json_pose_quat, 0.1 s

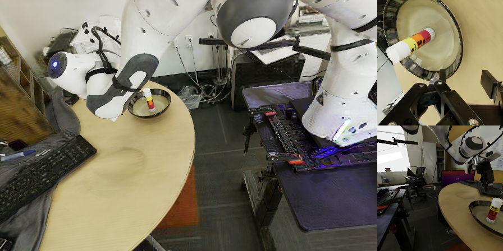R 687 -229 121, -15 -52 -84, 62 61 -49, 53. Camera 432 450 634, 1 -71 -70, -99 9 -11
{"arm": {"position": [0.687, -0.229, 0.121], "rotation": [0.023, 0.340, 0.898, -0.279], "gripper": 0.053}}

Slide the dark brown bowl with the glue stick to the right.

{"arm": {"position": [0.678, -0.229, 0.125], "rotation": [0.017, 0.341, 0.897, -0.282]}}
